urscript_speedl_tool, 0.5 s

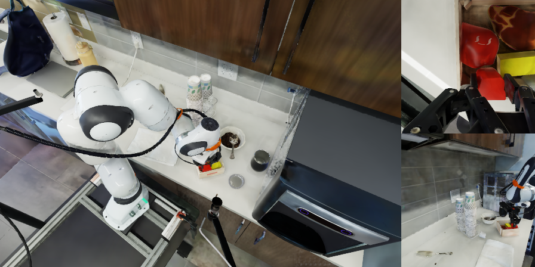R 33 1030 519, -1 100 0, 97 1 23, 40. Camera 1106, 0 82 57, 100 0 0

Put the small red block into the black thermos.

speedl(in_tool([-0.012, 0.114, -0.104, -0.02, -0.04, -0.17]), a=5)
rq_move(255)
